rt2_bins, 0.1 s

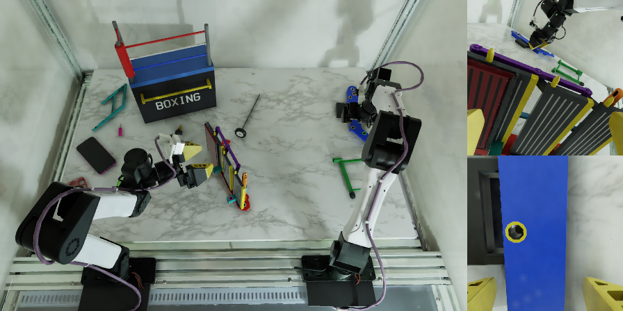R 502 -460 19, 26 -4 -96, -12 -99 0, 62. L 269 68 174, 39 -92 -5, -83 -38 41, 92. Camera -170 -5 946, 50 -1 -87, -1 -100 1

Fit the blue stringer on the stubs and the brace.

0 128 128 128 128 128 128 87 128 128 128 128 128 128 1
